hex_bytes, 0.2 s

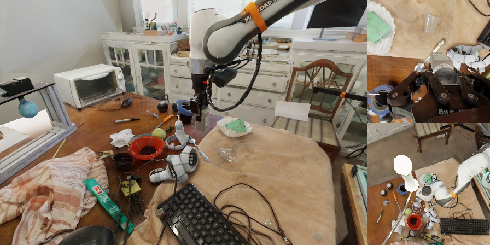R 62 334 608, 2 100 -2, -50 -1 -87, 41. Camera 516, -1 51 86, 100 1 0

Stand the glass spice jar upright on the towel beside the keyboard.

8878CE7DF800800800FC2
